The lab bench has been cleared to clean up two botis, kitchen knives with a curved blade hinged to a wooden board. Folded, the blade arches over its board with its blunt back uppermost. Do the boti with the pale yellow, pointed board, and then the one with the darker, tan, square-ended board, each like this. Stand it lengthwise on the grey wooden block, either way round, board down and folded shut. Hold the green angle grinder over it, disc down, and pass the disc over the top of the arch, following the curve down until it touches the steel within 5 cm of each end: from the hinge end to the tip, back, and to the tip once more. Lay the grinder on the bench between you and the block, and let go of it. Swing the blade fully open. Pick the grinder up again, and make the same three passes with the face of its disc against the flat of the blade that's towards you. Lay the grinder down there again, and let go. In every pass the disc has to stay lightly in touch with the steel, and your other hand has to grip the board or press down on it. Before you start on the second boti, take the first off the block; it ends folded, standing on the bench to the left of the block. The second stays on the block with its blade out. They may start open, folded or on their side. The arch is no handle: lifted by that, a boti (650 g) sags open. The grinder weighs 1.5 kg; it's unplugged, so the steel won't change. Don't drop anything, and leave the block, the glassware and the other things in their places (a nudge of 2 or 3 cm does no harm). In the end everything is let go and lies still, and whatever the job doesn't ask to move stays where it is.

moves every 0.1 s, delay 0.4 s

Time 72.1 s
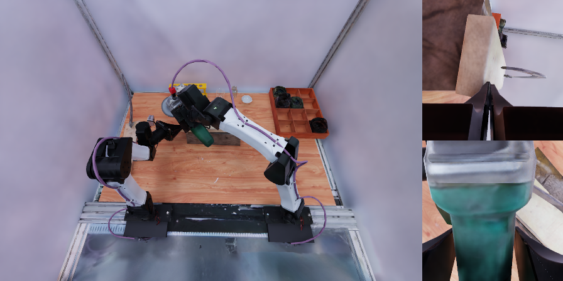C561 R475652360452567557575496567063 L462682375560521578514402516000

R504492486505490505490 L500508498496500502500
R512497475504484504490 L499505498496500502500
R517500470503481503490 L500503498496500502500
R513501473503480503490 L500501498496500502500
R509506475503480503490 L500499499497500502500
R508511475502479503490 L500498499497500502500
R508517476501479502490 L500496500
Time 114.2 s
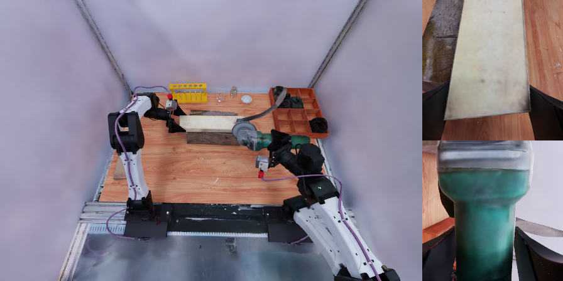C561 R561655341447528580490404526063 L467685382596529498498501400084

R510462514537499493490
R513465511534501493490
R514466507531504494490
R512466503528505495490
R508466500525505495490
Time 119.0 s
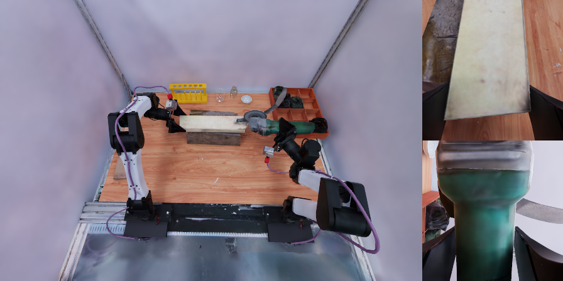C561 R576664365449504586481402493063 L467685382596529498498501400084

R509465506513495498490
R510466506512495498490
R510467506511494498490
R510469507510494498490
R509473507509494498490
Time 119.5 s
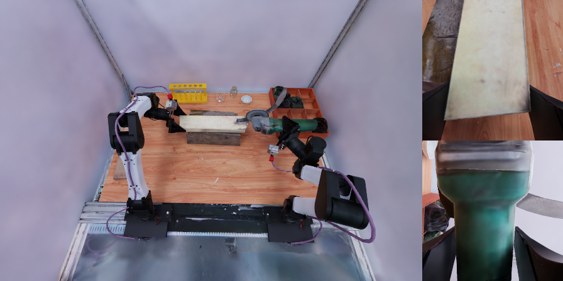C561 R579664367445504584483402493063 L467685382596529498498501400084

R507476505508495498490
R507477504507496498490
R508477502506497499490
R510476503506497499490
R510478503504497500490
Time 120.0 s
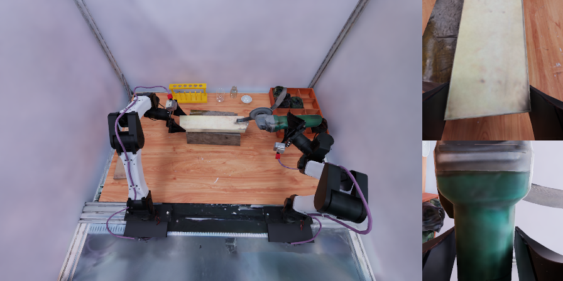C561 R584661369442502581483402491063 L467685382596529498498501400084

R511481503503497500490
R511484503501497501490
R511487503500497501490
R510488503
R509489502
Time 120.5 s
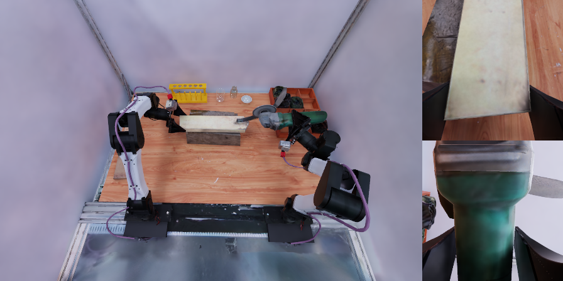C561 R587656370440500580483402487063 L467685382596529498498501400084

R508489502
R509488502498500502490
R509487502498500503490
R510486501499501503490
R511483500
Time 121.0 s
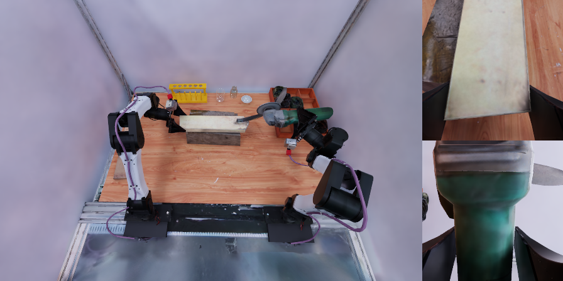C561 R591652370438499579482403485063 L467686382596529498498501400084

R510483500
R508480500
R507479500
R507477500500501501490
R507475499
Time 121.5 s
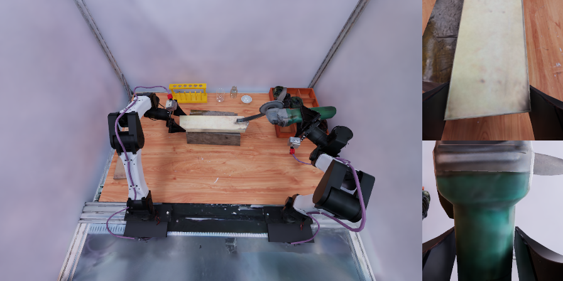C561 R594651370438500579485402487063 L467686382596529498498501400084

R507473498
R507472498502503501490
R507472498502503501490
R507475498501503501490
R507475499501503501490
